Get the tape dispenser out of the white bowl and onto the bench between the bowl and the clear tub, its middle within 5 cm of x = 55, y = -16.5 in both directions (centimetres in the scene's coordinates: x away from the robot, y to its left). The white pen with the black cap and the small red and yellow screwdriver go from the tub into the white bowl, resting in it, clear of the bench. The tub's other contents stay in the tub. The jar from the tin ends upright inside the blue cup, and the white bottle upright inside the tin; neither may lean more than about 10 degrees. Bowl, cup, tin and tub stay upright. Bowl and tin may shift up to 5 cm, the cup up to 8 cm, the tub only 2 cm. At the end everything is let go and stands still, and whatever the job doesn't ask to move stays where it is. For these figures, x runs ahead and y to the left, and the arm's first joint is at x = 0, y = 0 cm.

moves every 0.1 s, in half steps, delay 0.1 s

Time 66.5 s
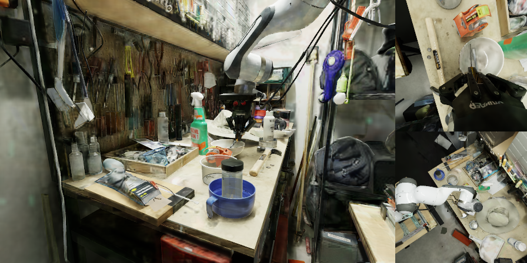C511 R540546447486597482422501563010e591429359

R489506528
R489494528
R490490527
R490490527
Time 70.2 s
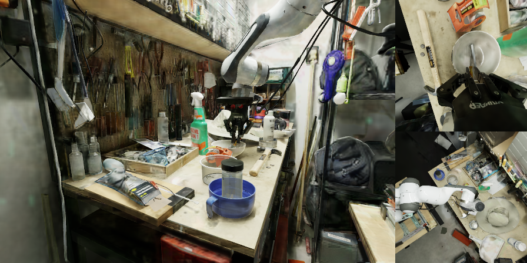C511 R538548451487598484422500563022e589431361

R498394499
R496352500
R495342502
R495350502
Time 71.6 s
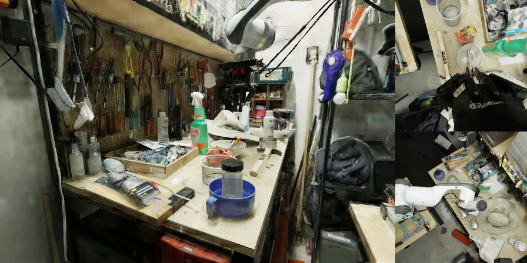C511 R539515450487598484422500563022e597423354

R494504508
R497502505
hold
hold
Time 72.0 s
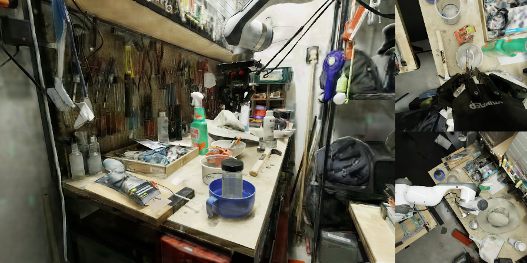C511 R538515451488598484422500562022e596424355

hold
hold
hold
hold
R499500497499500502540
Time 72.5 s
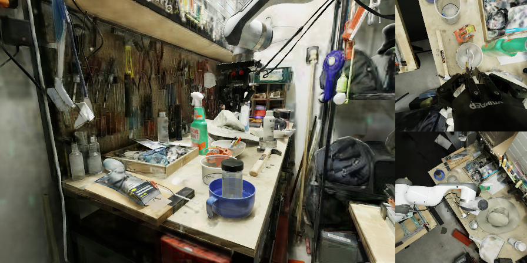C511 R538515451488598484422500562022e596424355

R499500497499500502540
R499500497499500502540
R499500497499500502540
R499500497499500502540
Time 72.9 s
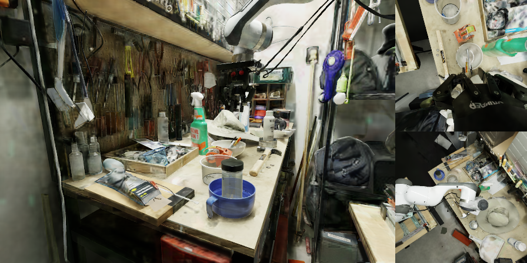C511 R538515451488598484422501562043e596424355

R499500497499500502536
R499500497499500502527
R499500497499500502518
R501500498499500502509
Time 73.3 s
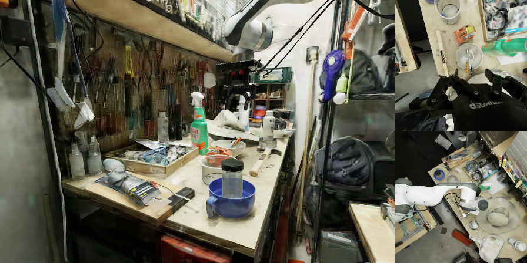C511 R538515451488598484422500563079e596424355

hold
hold
hold
hold
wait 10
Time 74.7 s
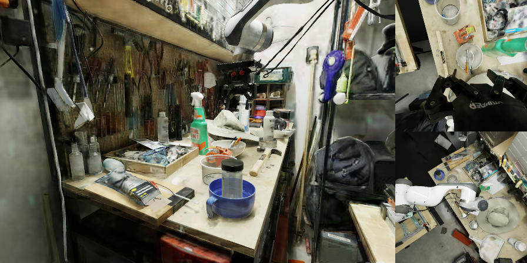C511 R538515451487598483422500563088e596424355

hold
hold
hold
hold
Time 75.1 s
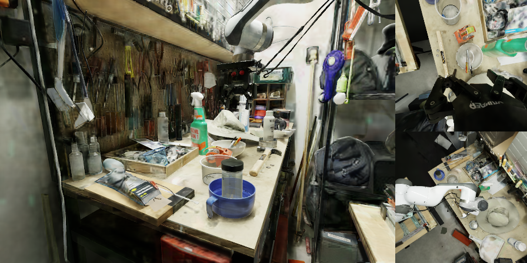C511 R538515451487598483422500563088e596424355

hold
hold
hold
hold
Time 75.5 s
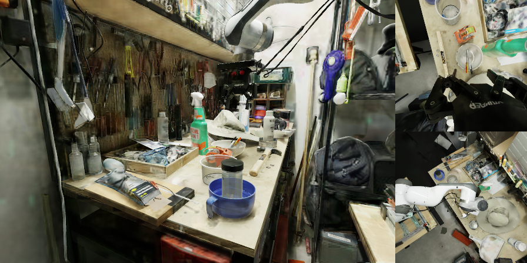C511 R538515451487598483422500563088e596424355

done
